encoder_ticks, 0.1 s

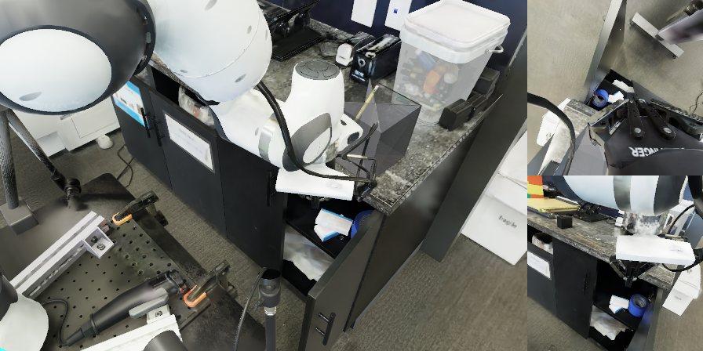R joints -38 38 24 -116 -31 156 -27, 603 -133 399, 11 -1 -99, -58 81 -7, 0. Camera 143 -474 1055, 47 52 -71, 74 -67 0
1616,2478,2318,732,1693,3818,1743,0

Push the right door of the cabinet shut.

1551,2457,2356,713,1707,3775,1627,0
